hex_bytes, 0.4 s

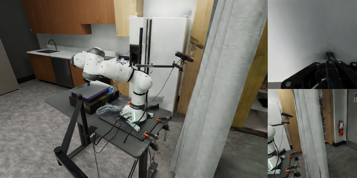R -471 564 1303, -10 100 3, -50 -3 -86, 0. Camera 727, 0 43 90, 100 0 0

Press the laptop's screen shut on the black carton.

80380280B7FA816804FFF
